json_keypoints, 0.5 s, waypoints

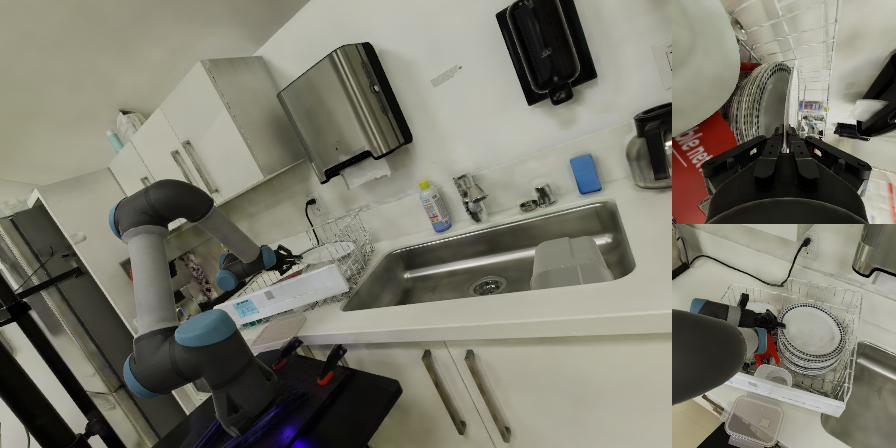R 501 328 276, 66 -63 -41, 29 -29 91, 5. Camera -191 -807 572, 63 76 -18, 63 -63 -45
{"arm": {"points": [421.0, 403.5, 325.1, 497.0, 332.1, 264.5, 504.3, 324.9, 287.2]}}

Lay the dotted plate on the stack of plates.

{"arm": {"points": [423.6, 401.0, 327.1, 493.9, 334.5, 251.9, 509.5, 319.1, 296.7]}}
